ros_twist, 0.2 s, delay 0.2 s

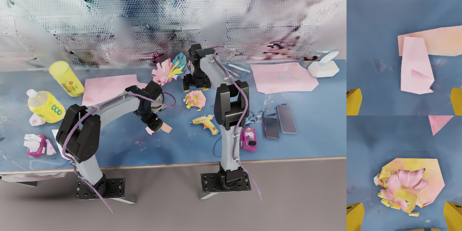R 436 -173 93, 10 4 -99, 7 -100 -3, 75. L 287 56 56, 9 -7 -99, -72 -69 -2, 84. Camera -115 -34 851, 47 -3 -88, -5 -100 0

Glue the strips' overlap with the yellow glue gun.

right_twist: {linear: {x: 0.002, y: 0.000, z: 0.000}, angular: {x: 0.00, y: 0.00, z: 0.00}}
right_gripper: {position: 0.076}
left_twist: {linear: {x: 0.000, y: 0.000, z: 0.000}, angular: {x: 0.00, y: 0.00, z: 0.00}}
left_gripper: {position: 0.085}
